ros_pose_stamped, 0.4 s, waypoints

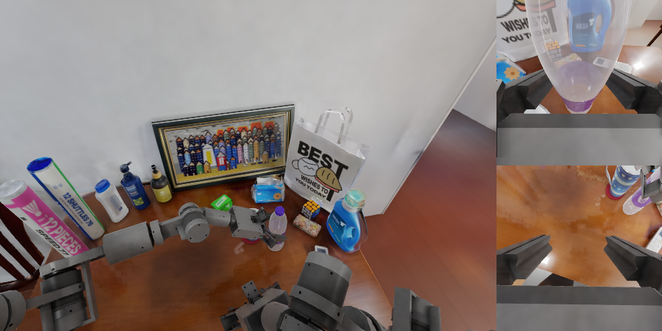R 298 7 206, 37 21 -91, 49 -87 0, 74. L 563 -107 119, 21 -79 -57, -96 -26 0, 72. Base. Camera 104 0 860, 73 1 -69, 0 -100 -1
right_pose: {position: {x: 0.2984, y: 0.0067, z: 0.2061}, orientation: {x: -0.945, y: -0.246, z: -0.210, w: 0.055}}
right_gripper: {position: 0.0742}
left_pose: {position: {x: 0.5632, y: -0.1065, z: 0.1189}, orientation: {x: 0.704, y: -0.538, z: 0.368, w: 0.283}}
left_gripper: {position: 0.0723}
base: {forward: 0.0000, left: 0.0000, turn_left: 0.000}

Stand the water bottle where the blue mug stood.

right_pose: {position: {x: 0.2984, y: 0.0065, z: 0.2062}, orientation: {x: -0.945, y: -0.246, z: -0.210, w: 0.055}}
left_pose: {position: {x: 0.5626, y: -0.1073, z: 0.1191}, orientation: {x: 0.704, y: -0.538, z: 0.368, w: 0.283}}
left_gripper: {position: 0.0326}
